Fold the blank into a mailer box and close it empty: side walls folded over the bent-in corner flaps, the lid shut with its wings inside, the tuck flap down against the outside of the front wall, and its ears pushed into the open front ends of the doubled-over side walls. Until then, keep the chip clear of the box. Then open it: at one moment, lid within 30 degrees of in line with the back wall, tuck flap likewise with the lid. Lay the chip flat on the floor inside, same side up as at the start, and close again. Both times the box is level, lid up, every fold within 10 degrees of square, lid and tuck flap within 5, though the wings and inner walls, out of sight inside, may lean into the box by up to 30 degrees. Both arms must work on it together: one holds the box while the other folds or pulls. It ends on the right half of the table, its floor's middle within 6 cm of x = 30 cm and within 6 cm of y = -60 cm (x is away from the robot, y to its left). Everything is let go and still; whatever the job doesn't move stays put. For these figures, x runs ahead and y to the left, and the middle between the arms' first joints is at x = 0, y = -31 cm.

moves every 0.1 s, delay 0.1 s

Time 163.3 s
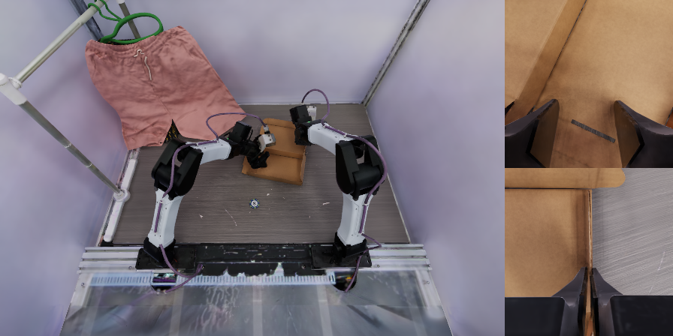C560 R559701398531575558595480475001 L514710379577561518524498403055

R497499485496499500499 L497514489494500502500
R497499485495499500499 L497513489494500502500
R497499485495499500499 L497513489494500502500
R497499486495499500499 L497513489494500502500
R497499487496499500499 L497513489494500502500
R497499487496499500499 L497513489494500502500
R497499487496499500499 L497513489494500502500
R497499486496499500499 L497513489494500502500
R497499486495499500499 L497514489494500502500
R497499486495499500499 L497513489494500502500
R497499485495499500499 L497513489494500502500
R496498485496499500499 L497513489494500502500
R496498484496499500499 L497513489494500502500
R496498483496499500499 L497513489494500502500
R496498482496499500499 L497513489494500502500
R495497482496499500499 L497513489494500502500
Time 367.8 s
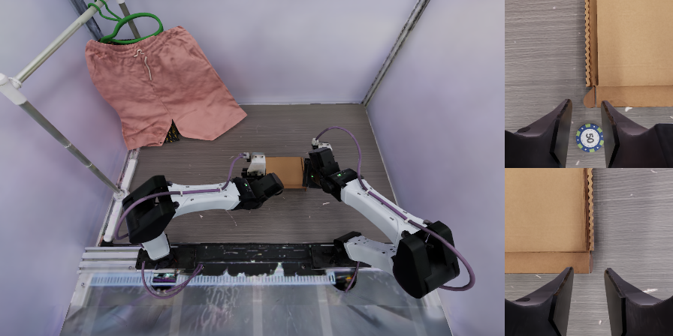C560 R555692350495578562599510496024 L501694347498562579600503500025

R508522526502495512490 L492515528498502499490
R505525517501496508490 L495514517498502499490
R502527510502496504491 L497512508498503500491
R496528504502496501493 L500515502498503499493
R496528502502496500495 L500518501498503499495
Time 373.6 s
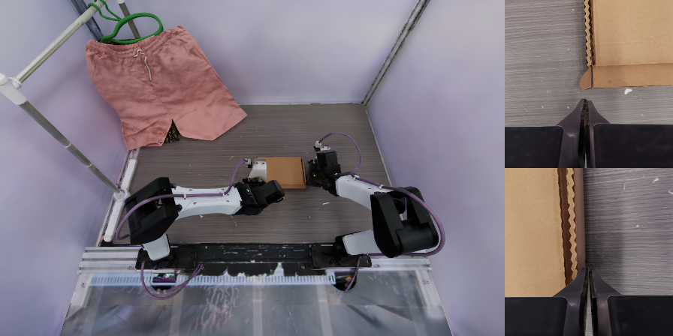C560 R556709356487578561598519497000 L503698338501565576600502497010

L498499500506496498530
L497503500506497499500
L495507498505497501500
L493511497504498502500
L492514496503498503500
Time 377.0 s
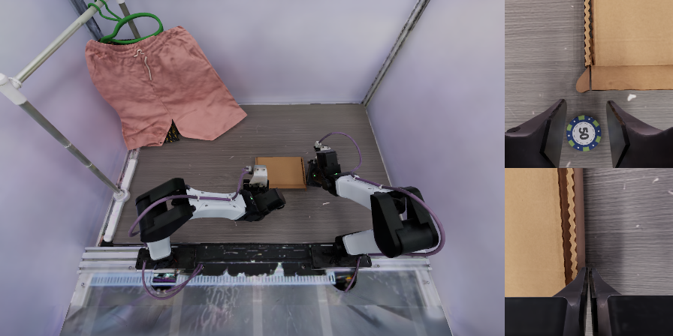C560 R556709356487578561598519497000 L503705340499560580600503500040

L502504512
L501503510
L501501507
L502500506500500499495
L503500505500500499495
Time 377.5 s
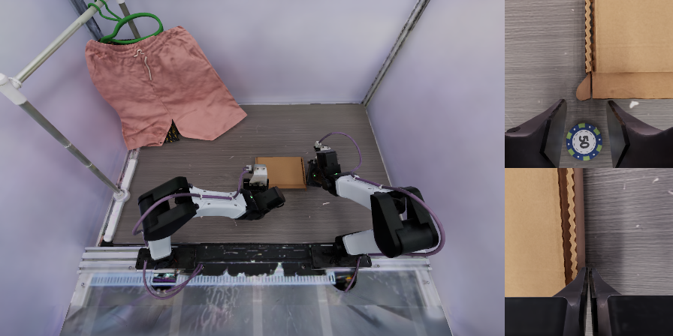C560 R556709356487578561598519497000 L503706342498559580600503500039

L503499506500500499492
L504499505500500499492
L504498506500500499492
L504498506500500499492
L504497506501500498492
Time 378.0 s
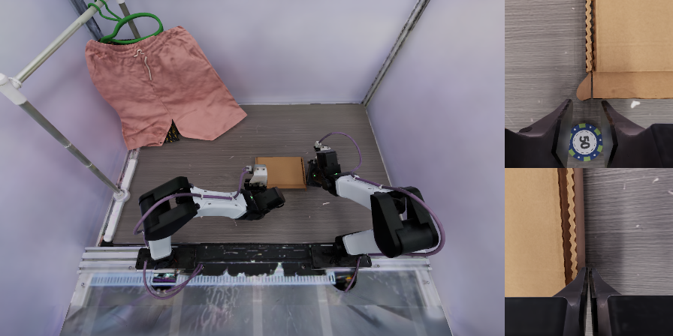C560 R556709356487578561598519497000 L503706342498560580600504500026

L505497506501500498492
L505496506501500498492
L505496505501500498492
L505496504500500498493
L506496502500500498494
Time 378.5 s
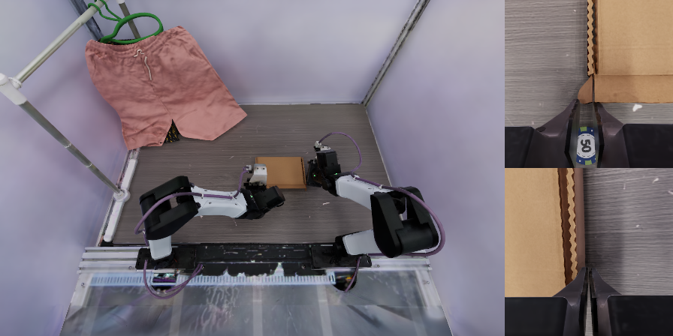C560 R556709356487578561598519497000 L503706343497559580600504501012

L504498501500500498495
L502500500500500499495
L500501499500500500495
L500502499
L499502498
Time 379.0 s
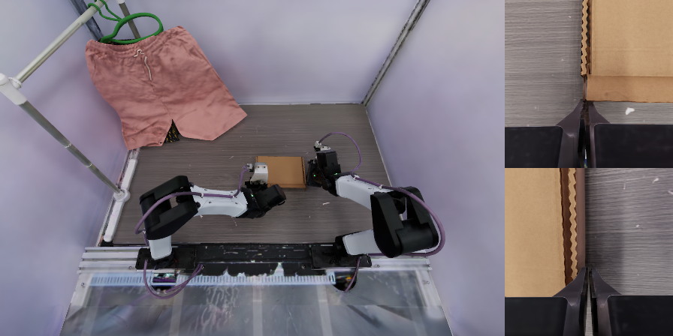C560 R556709356487578561598519497000 L504705343498559581600502501000

L499502499
L499502498
L499502498499500500506
L499501499
L499502499
L499501499
L499501499
L499501499
L499501499
L499501499
L499501499
hold
hold
L499501499
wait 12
L499501499500500501540
L500501499500500501540
L500499501501500500530
L501497503
L502497503503499499500
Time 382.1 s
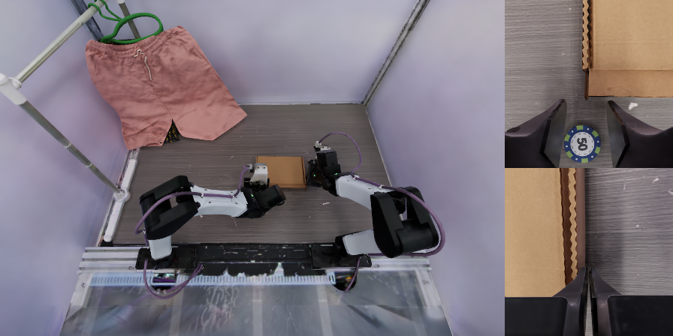C560 R556709356487578561598519497000 L504706342498561579600503500040

L501497503503499499500
L501497503503499499500
L501497503503499499500
L501497503
R500501498499499500500 L499498502
R500503495498499499500 L497499501
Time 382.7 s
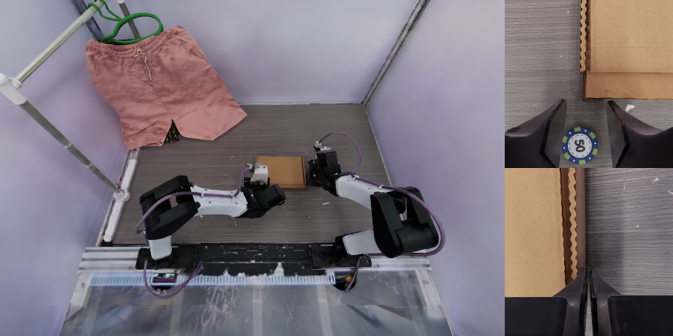C560 R556709356487578561598519497000 L504706343499560580600502500040

R505494493497499499500 L496497495501499502500
R510485492496500499500 L495493488
R509476488497500499500 L496489484
R505470488 L498486480
R502467490499501499500 L499478485499501501500
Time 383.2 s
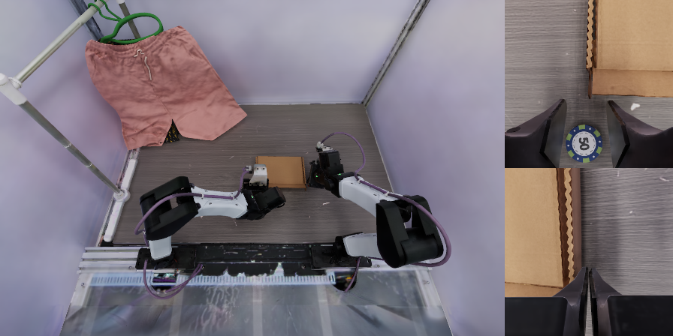C560 R558705352487580559598518497000 L503706340496559580600504502040

R501467491500502498500 L500471493
R500477489500503494536 L502466500499501499500
R499487486500503489536 L507464503499502498500
R499495483499504486527 L508470513497503497500
R501499482499505485500 L507478520494505498500
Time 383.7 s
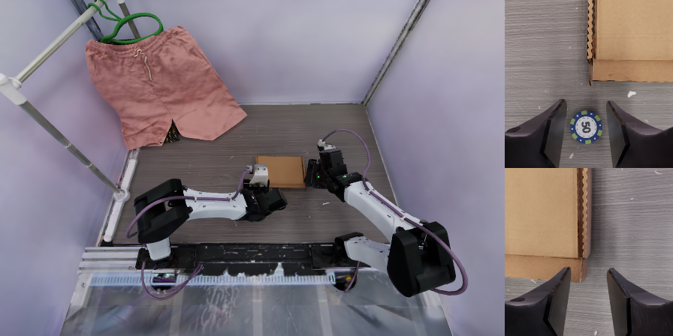C560 R555696347491579561599512499035 L504699339497559580600504501040

R501499483499505485500 L504484519494504498500
R500499483500504485500 L505486512496503497500
R501499489500503490500 L510491502497504496500
R502499495500503494500 L513494498498504495500
R506497501500504497500 L513498498498504495500
